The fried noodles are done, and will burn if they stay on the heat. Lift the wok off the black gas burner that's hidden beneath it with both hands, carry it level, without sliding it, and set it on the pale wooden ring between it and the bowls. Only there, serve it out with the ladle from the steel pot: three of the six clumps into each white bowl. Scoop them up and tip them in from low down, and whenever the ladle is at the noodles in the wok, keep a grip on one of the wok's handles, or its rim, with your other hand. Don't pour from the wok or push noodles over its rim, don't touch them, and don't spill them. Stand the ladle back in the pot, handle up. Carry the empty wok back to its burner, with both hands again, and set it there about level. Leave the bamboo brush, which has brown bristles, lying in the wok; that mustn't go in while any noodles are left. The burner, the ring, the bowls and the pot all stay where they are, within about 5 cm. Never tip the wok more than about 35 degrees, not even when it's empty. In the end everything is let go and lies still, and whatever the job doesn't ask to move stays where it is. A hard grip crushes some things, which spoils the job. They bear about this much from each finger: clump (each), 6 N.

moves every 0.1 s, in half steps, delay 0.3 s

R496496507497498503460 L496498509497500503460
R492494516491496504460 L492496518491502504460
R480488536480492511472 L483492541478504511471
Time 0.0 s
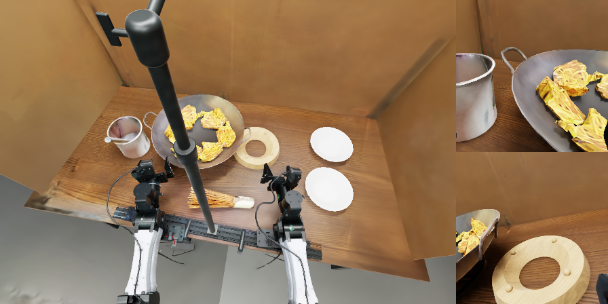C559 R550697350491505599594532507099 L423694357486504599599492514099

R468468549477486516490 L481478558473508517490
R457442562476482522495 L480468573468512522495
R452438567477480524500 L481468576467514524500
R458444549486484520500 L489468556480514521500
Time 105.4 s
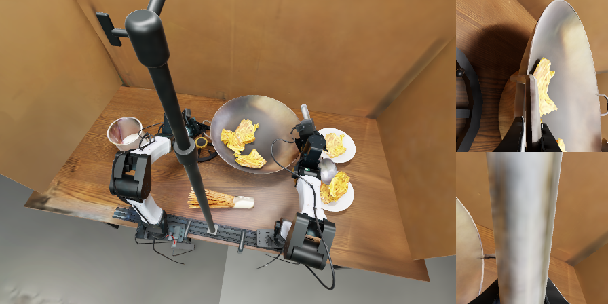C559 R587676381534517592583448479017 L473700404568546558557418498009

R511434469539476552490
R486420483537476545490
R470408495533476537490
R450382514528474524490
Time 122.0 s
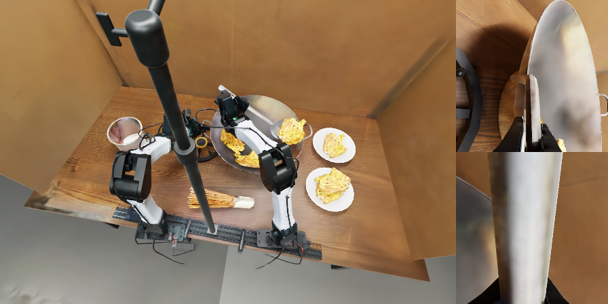C559 R518682426538533586541410516017 L473700404568546558557418498009

R498462500504502489490
R498464500504502491490
R500476502503502493490
R502492500
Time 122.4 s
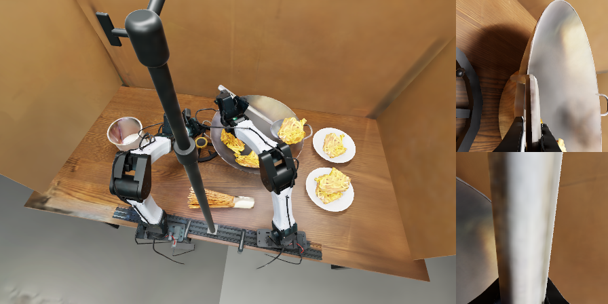C559 R518681426539532586540409515017 L473700404568546558557418498009

hold
hold
hold
hold
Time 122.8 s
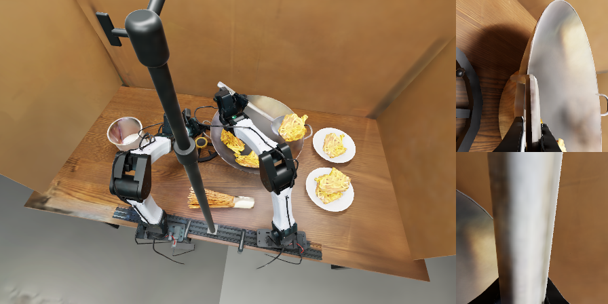C559 R518677426541529587537408513017 L473700404568546558557418498009

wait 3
R515502503
R532500505501496504490
R560498509499494504490
R584500509497492505490
R601506509494492501490
R599514509494490501490
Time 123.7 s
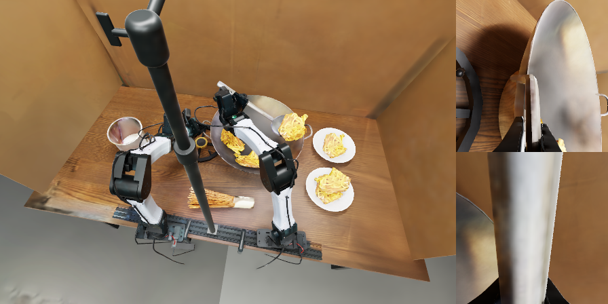C559 R518675426540528588537408512017 L473700404568546558557418498009

R589520510492486502490
R582522509492484502490
R559522507492486502490
R559520507495484503490
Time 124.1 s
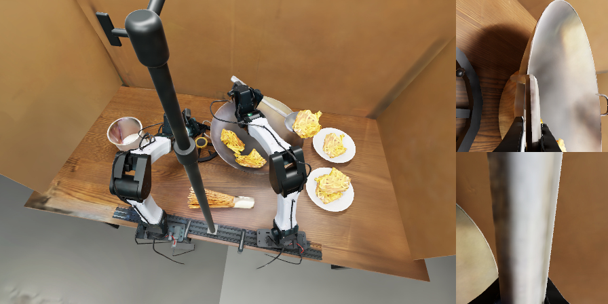C559 R534671428539527588540409510017 L473700404568546558557418498009

R565516507495484503490
R578516508495484505490
R566514503497486503490
R562524502497486507490
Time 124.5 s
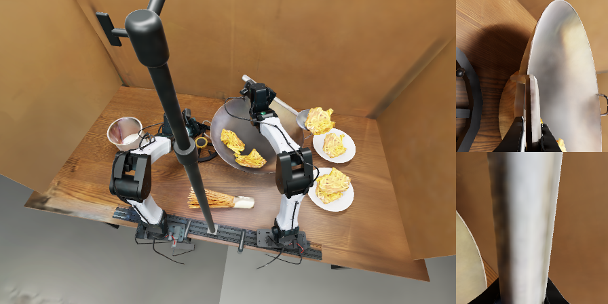C559 R545671430535528589541410513017 L473700404568546558557418498009

R562534502498484509490
R563540504498482511490
R566560501501486514490
R557574499502486518490
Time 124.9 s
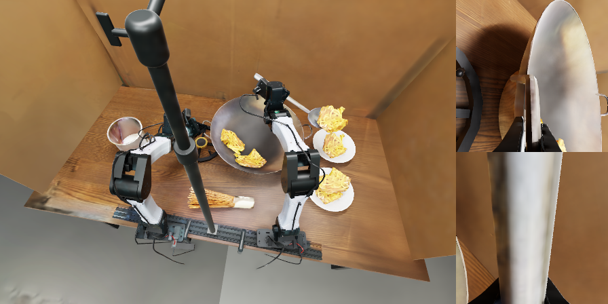C559 R558671432532529590542410514017 L473700404568546558557418498009

R547590497501484520490
R546592493503486530490
R549590490505486540490
R546572485507488548490
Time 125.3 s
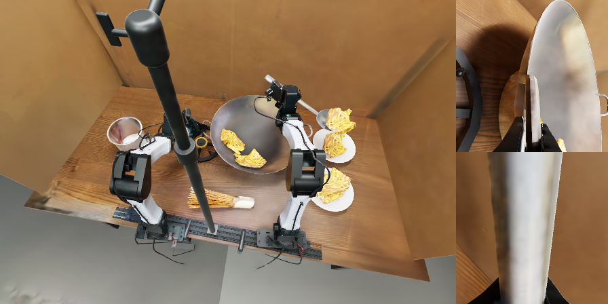C559 R570675432528526592547412511017 L473700404568546558557418498009

R543554482509488555490
R535528482512488559490
R532506478516488560490
R533486476519488561490
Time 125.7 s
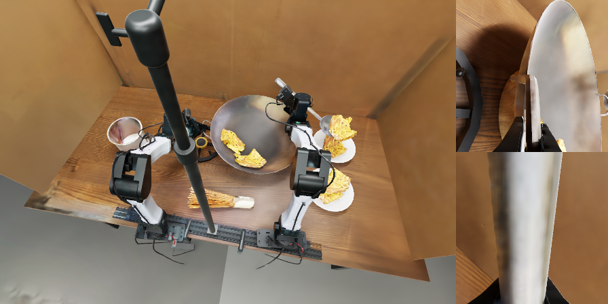C559 R580679431523523595559419505017 L473700404568546558557418498009

R538472470521488561490
R545454465523488562490
R550440459525488562490
R552438459526488560490
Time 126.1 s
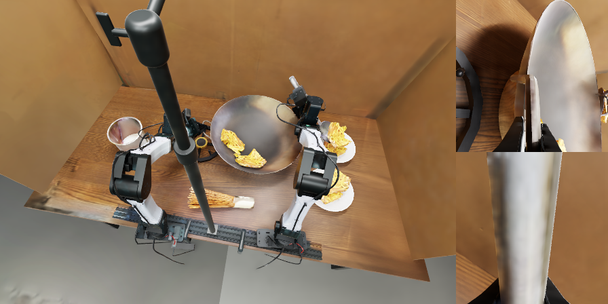C559 R588679429518521596577436500017 L473700404568546558557418498009

R552438461526488560490
R534454471522488548490
R537454473522486548490
R542446469524486548490
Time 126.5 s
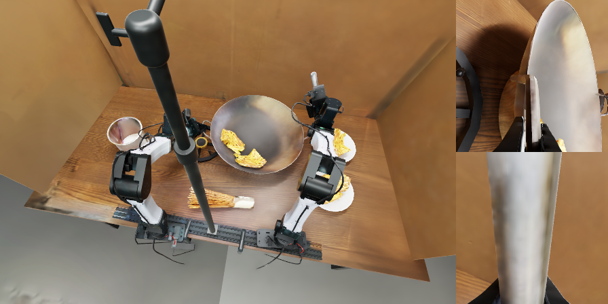C559 R599672423514514598590458493017 L473700404568546558557418498009

R539448472522488542490
R539444474523488544490
R536442477524488548490
R526428479523488546490
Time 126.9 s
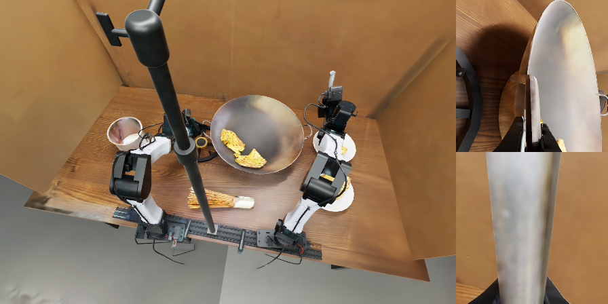C559 R608667419512509599597477490017 L473700404568546558557418498009

R517424484520488542490
R488418484512486526490
R466414479505484513490
R439418475501482498490
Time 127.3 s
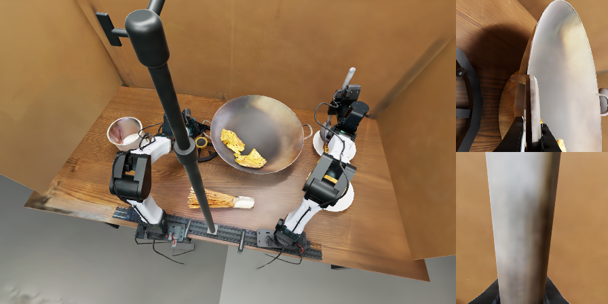C559 R615659416512501599599494488017 L473700404568546558557418498009

R418418476503482485490
R403426480503480477490
R422450490502482483490
R428460490500486484490
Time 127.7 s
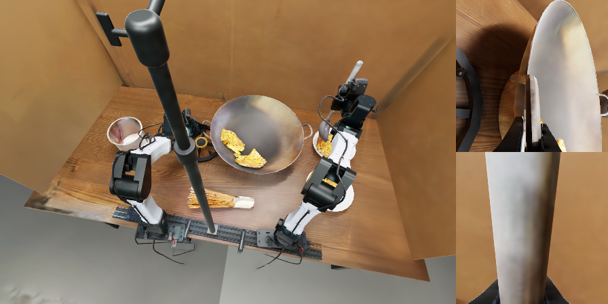C559 R613650414511504599599498489017 L473700404568546558557418498009

R429466488498488482490
R415462487497488478490
R429458488502488481490
R438454488504490483490
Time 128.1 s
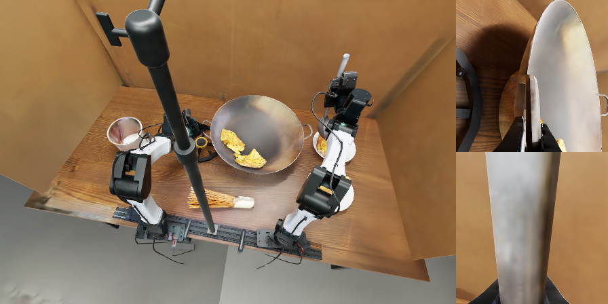C559 R600644412505506600599486496017 L473700404568546558557418498009

R448460490503492485490
R446468490499492486490
R451470493501492487490
R459468493504492491490
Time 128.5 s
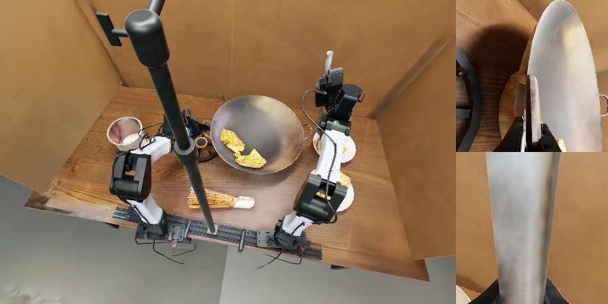C559 R589640410501510600597475501017 L473700404568546558557418498009

R470472495505494495490
R474478494503494497490
R474480496501494498490
R474480496502492500490
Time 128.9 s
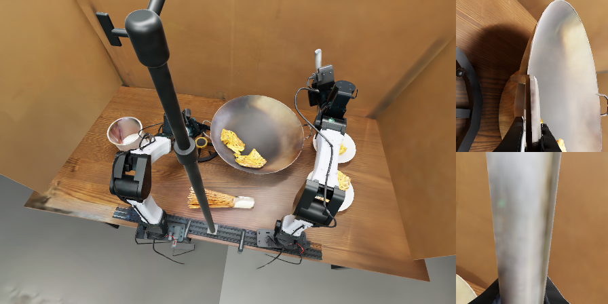C559 R582638409500513599594467505017 L473700404568546558557418498009

R474476496504492499490
R474476496506492499490
R476476495504494501490
R481480496505494503490
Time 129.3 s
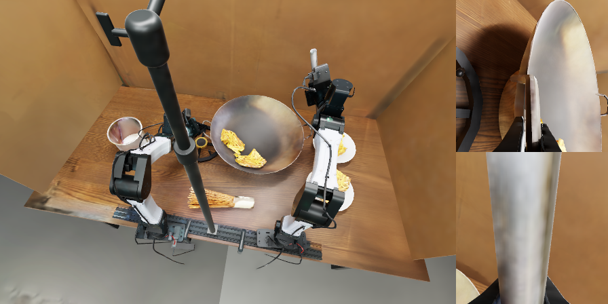C559 R579637409499515599593463506017 L473700404568546558557418498009

R487482497505494505490
R489484498505494505490
R490486500505494505490
R490486500505494505490
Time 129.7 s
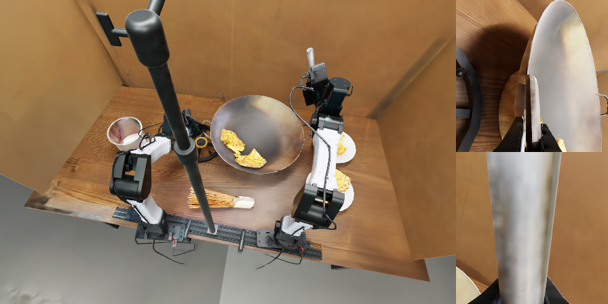C559 R577636408499515599592461507017 L473700404568546558557418498009

R490486500505494505490
R489486498505494505490
R492488500503496505490
R492492500503496505490
R494496499501496504490
R496500499
hold
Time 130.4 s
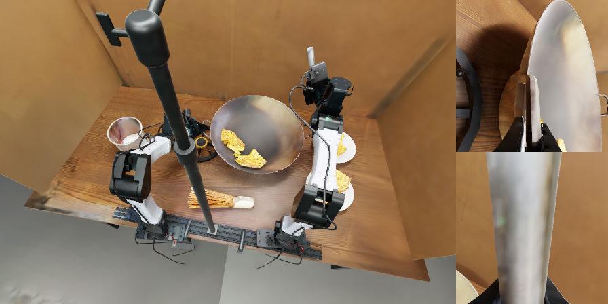C559 R577634408499513599592461506017 L473700404568546558557418498009

hold
hold
R502504500
hold
